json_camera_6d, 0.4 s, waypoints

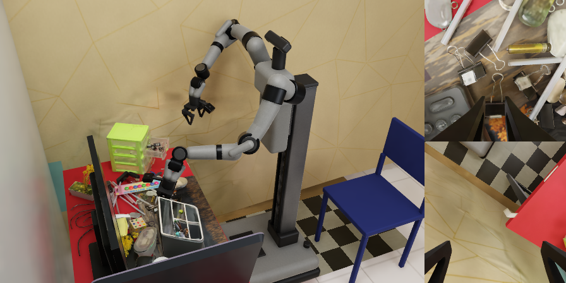R -85 -114 2113, 1 83 56, -58 46 -67, 89. L -220 254 1828, -33 75 57, 18 -54 82, 19. Camera 1289, 0 -83 -56
{"right": {"position": [-0.085, -0.114, 2.113], "rotation": [0.818, 0.315, -0.482, -0.576, 0.462, -0.675], "gripper": 0.089}, "left": {"position": [-0.220, 0.254, 1.828], "rotation": [-0.928, -0.369, -0.044, 0.177, -0.542, 0.821], "gripper": 0.019}}

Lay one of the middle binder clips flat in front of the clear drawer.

{"right": {"position": [-0.084, -0.114, 2.112], "rotation": [0.818, 0.315, -0.481, -0.575, 0.462, -0.675], "gripper": 0.090}, "left": {"position": [-0.219, 0.257, 1.831], "rotation": [-0.930, -0.364, -0.050, 0.170, -0.547, 0.819], "gripper": 0.020}}
